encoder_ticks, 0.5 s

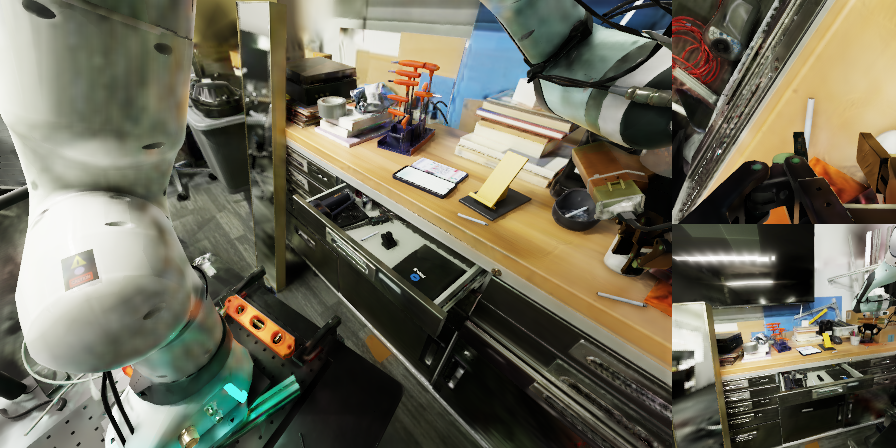R joints -17 23 -29 -105 13 138 21, 499 -470 94, 10 -15 -98, 95 31 5, 35. Camera -12 -297 429, 59 48 -65, 62 -79 -3
1859,2315,1723,849,2191,3613,2283,35

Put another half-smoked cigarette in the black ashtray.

1865,2362,1709,900,2176,3585,2334,36
